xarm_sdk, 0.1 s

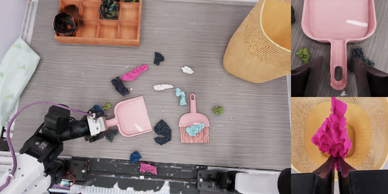R 435 -393 369, 78 -18 -59, -23 -97 -1, 4. L 179 145 47, 28 -79 -54, -94 -34 0, 52. Camera 161 -1 751, 18 1 -98, 7 -100 0
right.set_servo_cartesian([434.8, -392.6, 369.3, -179.4, -53.6, -14.0])
right.set_gripper_position(42)
left.set_servo_cartesian([178.5, 144.9, 47.5, 179.8, -57.4, -70.1])
left.set_gripper_position(500)

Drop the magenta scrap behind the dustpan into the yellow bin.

right.set_servo_cartesian([455.9, -402.5, 372.7, -179.8, -57.0, -12.6])
right.set_gripper_position(0)
left.set_servo_cartesian([178.6, 144.9, 47.5, 179.8, -57.4, -70.2])
left.set_gripper_position(493)
